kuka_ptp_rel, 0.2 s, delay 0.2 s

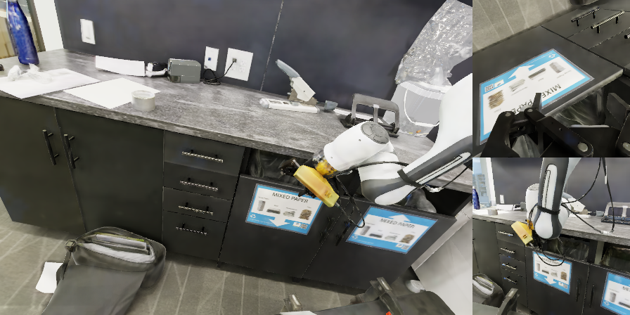R joints -46 48 29 -117 -111 180 119, 586 -16 -111, 43 19 -88, 51 75 41, 88. Camera 26 377 372, 80 -26 -54, -18 -97 18

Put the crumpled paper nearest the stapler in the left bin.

PTP_REL {A1 -4.87, A2 2.49, A3 6.27, A4 -3.17, A5 -11.15, A6 -8.76, A7 7.67}
